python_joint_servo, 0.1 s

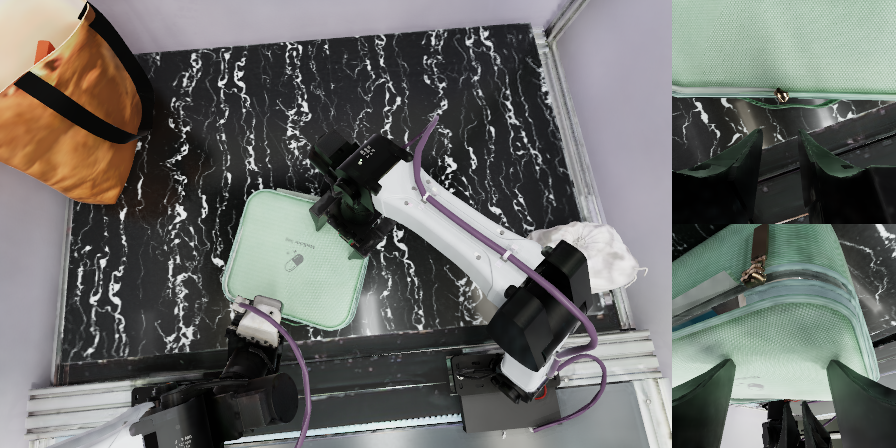R joints 39 120 101 -72 -8 86, 271 -9 103, -9 10 -99, -74 -68 0, 75. L joints -80 55 34 -44 -37 -51, 117 129 100, 65 -22 -72, -34 -94 -1, 30. Camera 146 3 768, 22 -2 -97, -9 -100 0
right.servo_j([0.679, 2.090, 1.767, -1.263, -0.135, 1.509])
right.gripper.move(0.075)
left.servo_j([-1.390, 0.952, 0.589, -0.767, -0.638, -0.884])
left.gripper.move(0.030)

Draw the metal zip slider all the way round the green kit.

right.servo_j([0.680, 2.132, 1.732, -1.260, -0.074, 1.534])
right.gripper.move(0.076)
left.servo_j([-1.386, 0.949, 0.589, -0.757, -0.631, -0.876])
